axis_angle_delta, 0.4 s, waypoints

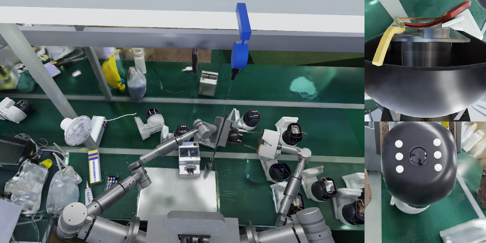R 534 -321 255, 40 87 -28, 85 -24 46, 77. L 551 -244 248, 17 -74 -65, 86 -22 47, 73. Camera -103 36 1376, 55 2 -83, 4 -100 1

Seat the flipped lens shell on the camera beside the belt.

right position: 0.8 2.7 -1.5; rotation: -0.98 -0.19 -0.02 4.7; gripper: 7.8
left position: 0.2 0.1 0.2; rotation: -0.77 -0.30 0.56 0.1; gripper: 6.2
